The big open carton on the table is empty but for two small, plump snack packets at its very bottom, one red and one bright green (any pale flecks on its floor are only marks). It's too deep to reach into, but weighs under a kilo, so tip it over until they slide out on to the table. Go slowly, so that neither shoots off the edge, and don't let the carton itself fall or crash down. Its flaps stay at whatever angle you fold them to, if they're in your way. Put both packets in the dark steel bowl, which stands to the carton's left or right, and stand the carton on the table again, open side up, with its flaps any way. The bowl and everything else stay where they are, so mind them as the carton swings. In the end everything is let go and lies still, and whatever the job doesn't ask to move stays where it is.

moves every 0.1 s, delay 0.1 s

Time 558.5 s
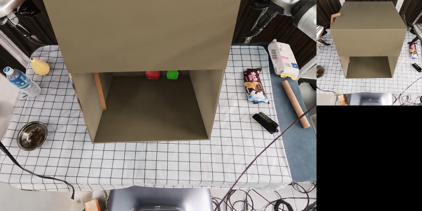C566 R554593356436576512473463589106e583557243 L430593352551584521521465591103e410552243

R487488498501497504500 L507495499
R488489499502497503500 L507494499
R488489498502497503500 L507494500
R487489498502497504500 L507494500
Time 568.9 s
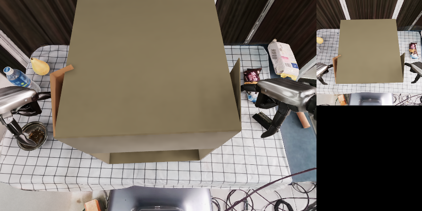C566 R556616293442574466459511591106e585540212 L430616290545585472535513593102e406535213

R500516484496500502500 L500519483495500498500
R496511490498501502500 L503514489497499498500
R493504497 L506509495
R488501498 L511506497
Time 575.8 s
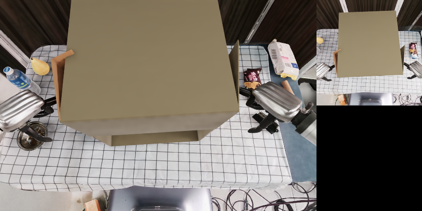C566 R556629301437577490450470581105e596554225 L431628297552586501547471583102e396551230

R490502481499495500500 L506503483497503500500
R490502484499495500500 L506504486497503499500
R490502484498495501500 L506504486498503499500
R490502483498495501500 L506504485498503500500
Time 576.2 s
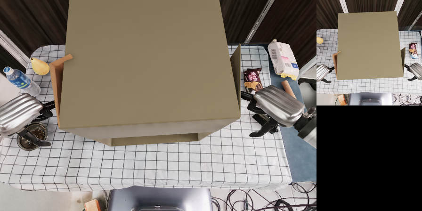C566 R557628298437577489450470581105e596553224 L431627294552585499548471583102e396550228

R490503483498495501500 L506504484498503500500
R490503484499495501500 L506504486498503500500
R490503486499495500500 L506504488497503499500
R490503489499495500500 L506504490498503499500
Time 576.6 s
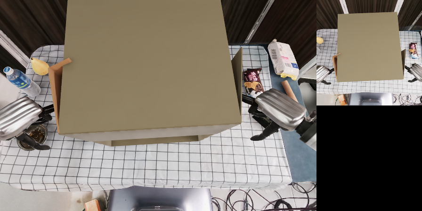C566 R557628296437577489449470581105e596553223 L431627291552585499549472583102e396549227

R489503490498495500500 L506505491498503500500
R489503490498495500500 L506504492498503500500
R490503491499495500500 L506504492498503500500
R490503491499495500500 L506504492498503500500
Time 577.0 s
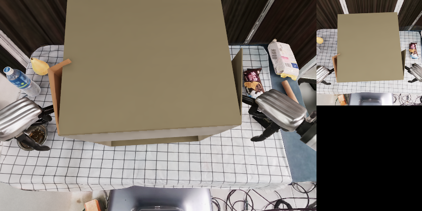C566 R557628296437576488449471581105e596552222 L431627291552585498549472583102e395549227

R490503491499495500500 L506505492498503500500
R490503491499495500500 L506505492499503500500
R490503491500495500500 L506504492
R489503491500495500500 L506504492498502500500
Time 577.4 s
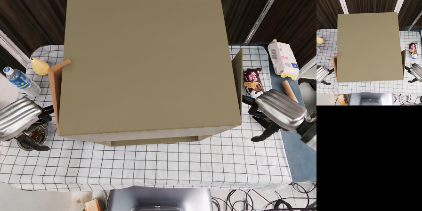C566 R557628296437577488449471581105e596552222 L431627291552585498549472582102e395549227

R489503491499496501500 L506504493498502500500
R489503491499496501500 L506504493498502500500
R489503491499496501500 L506505493498503500500
R489503491498496501500 L506505493498503499500
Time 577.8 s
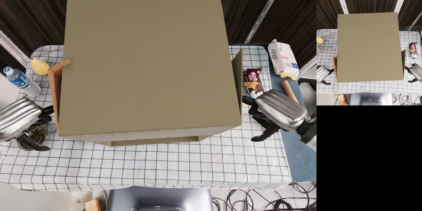C566 R557628296437577488449470581105e596552222 L431627291552585498549472583102e395549227

R490502486498495501500 L506504488498503499500
R490502481498495501500 L506504482497503499500
R490502476498495501500 L506503477497504500500
R491502474498495500500 L506503476497504500500
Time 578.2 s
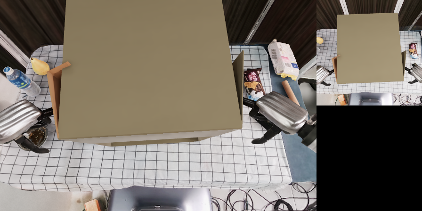C566 R557628293437576487449471581105e596552221 L431627288552585497550472582102e395549226

R491502473498494500500 L506504475497504499500
R491502473497494501500 L506504474497504499500
R490502473497494501500 L506504474496504499500
R490502472498494501500 L506504473496504499500
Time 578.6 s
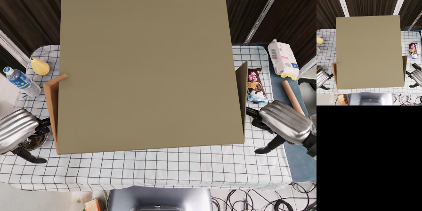C566 R558628287437576485448472581105e596550218 L431627282553585495551473582102e395547224

R490503473498494501500 L506505475497504499500
R490503475497494502500 L506505476497504499500
R490503477497495501500 L506505478497504499500
R490503478498495501500 L506505479497503499500
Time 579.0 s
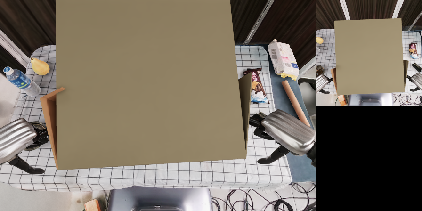C566 R558628280437576483447474580105e596549216 L431627275553584492553474581102e394547222

R490503479498495501500 L506505480497503499500
R490503480498495501500 L506505481497503499500
R490503482498495501500 L506505483497503499500
R489503483498495501500 L506504484497503499500
